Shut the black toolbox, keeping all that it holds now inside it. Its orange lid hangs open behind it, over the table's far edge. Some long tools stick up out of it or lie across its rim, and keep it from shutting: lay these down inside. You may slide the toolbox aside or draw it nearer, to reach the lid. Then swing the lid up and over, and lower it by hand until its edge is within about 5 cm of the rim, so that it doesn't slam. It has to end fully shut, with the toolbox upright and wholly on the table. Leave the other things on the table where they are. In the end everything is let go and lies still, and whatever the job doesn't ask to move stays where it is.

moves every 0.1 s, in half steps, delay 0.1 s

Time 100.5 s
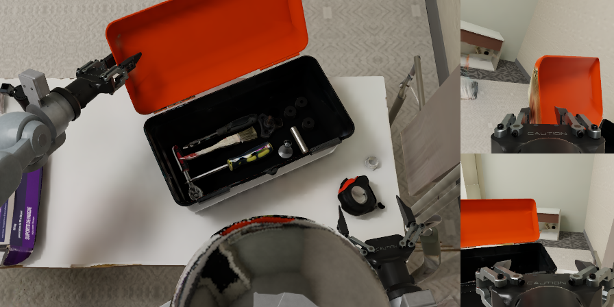C569 R564741319485528595599497517101e586685165 L457754397557530576581466453037e385688266

L538460442522514524500
L538468442522514524500
L539474440524516525500
L537482438521514526500
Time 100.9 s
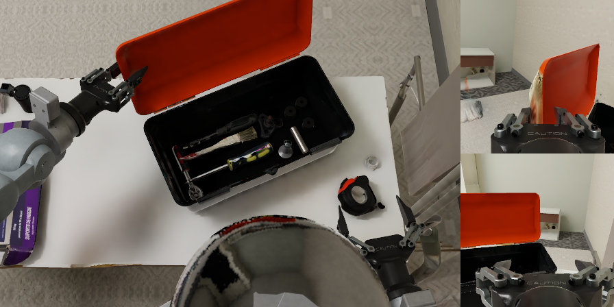C569 R564741319485528595599497517101e586685165 L461748388558529576581488443037e381683260

L535488439521512526500
L535496439521514526500
L532502441519514526500
L528506445519512526500
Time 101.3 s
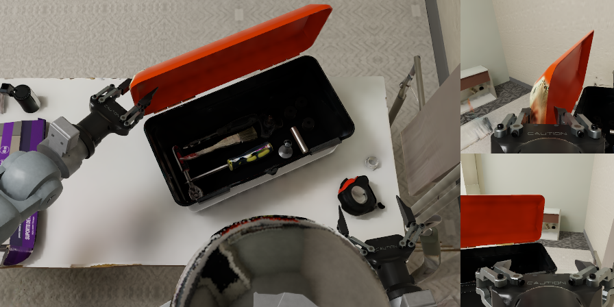C569 R564741319485528595599497517101e586685165 L467747377558529576575516436037e378679256

L526510448519512528500
L523516450517514528513
L519518454517512530513e498500482
L514524459517512530517e500504484
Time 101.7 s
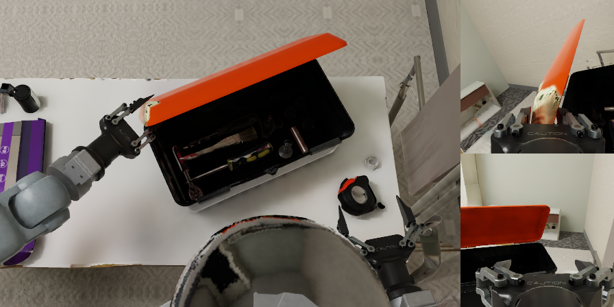C569 R564741319485528595599497517101e586685165 L472751365558532575561544434047e377677254

L516520463517512528510
L511522469519512528513
L512528465517512528509
L509530471517510528512
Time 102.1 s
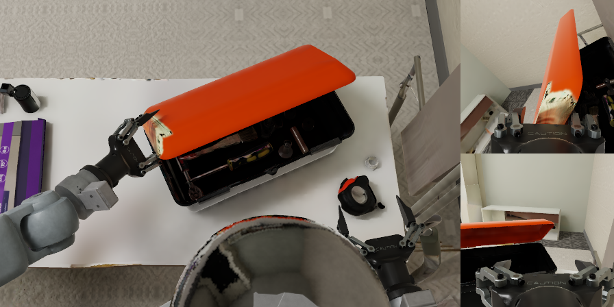C569 R564741319485528595599497517101e586685165 L474756358557534574543565437063e377678252

L511530471519512528508
L508518483510506515505
L503518488509504513509
L503520488512506519508
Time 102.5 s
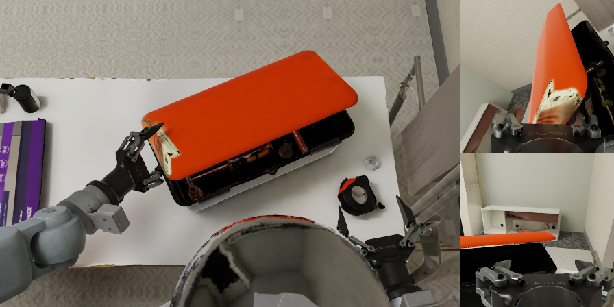C569 R564741319485528595599497517101e586685165 L476760355557535574529576442071e378679252

L504526484510506517505
L503512492507504509500
L500510496505502509508
L500510496507502509508
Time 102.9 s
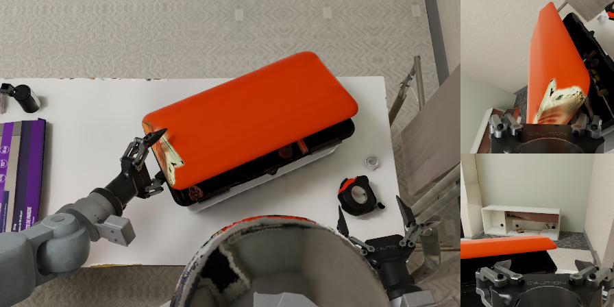C569 R564741319485528595599497517101e586685165 L476764353555536575518583447080e379681252

L503512494505502509505e503512492
L501514492505502509500e503510492
L500508496507504509500
L500510496505504509500
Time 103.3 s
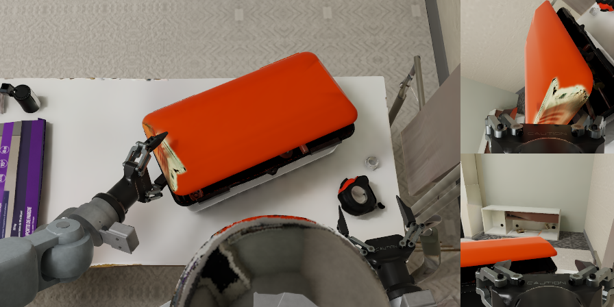C569 R564741319485528595599497517101e586685165 L477766351554537576512586450085e379683251

L500506498503502506500
hold
hold
hold
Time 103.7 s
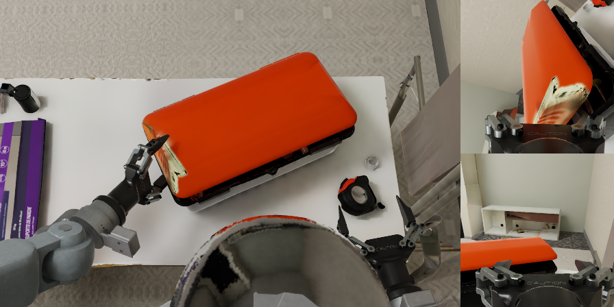C569 R564741319485528595599497517101e586685165 L476768351554537576508587451085e379683252

hold
L488500497
L477500491
L467504486
L467508484
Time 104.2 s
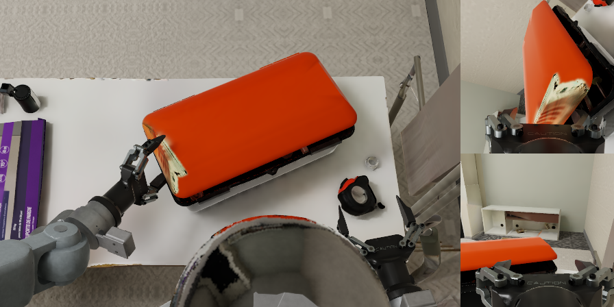C569 R564741319485528595599497517101e586685165 L473767350554536576508587452085e378681250

L460504480
L454500477
L442480474
L435462467
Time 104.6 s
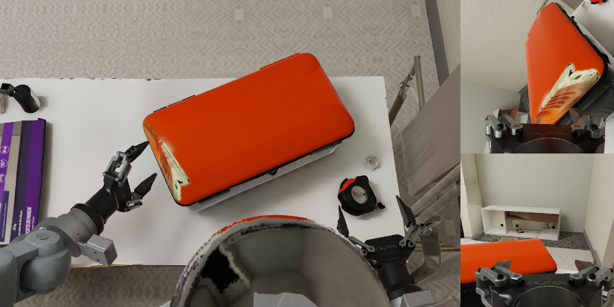C569 R564741319485528595599497517101e586685165 L466766346554536576508587452085e376675247

L443434472
L458416475
L483444486
L498484496
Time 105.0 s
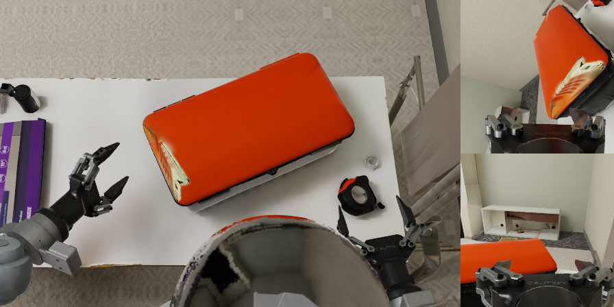C569 R564741319485528595599497517101e586685165 L455753341554537576508587452085e373658242

L502500496
hold
hold
hold
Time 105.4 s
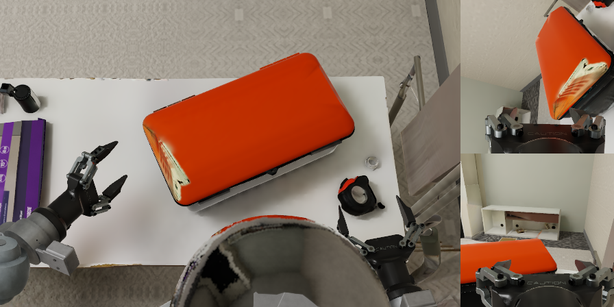C569 R564741319485528595599497517101e586685165 L455752341554537576508587452085e373657241

hold
hold
hold
hold
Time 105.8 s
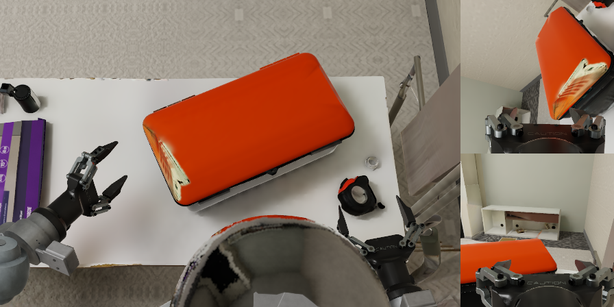C569 R564741319485528595599497517101e586685165 L455752341554537576508587452085e373657241

hold
hold
hold
hold
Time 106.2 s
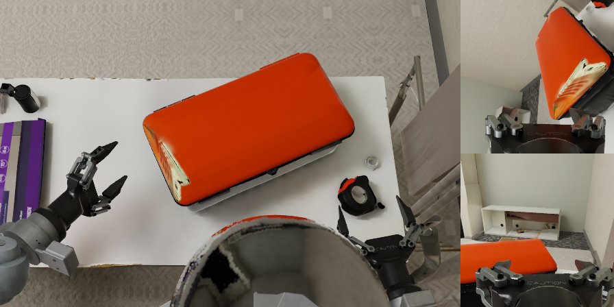C569 R564741319485528595599497517101e586685165 L455752341554537576508587452085e373657241

hold
hold
hold
hold
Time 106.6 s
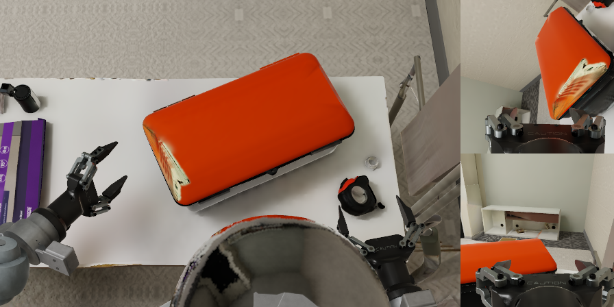C569 R564741319485528595599497517101e586685165 L455752341554537576508587452085e373657241

done
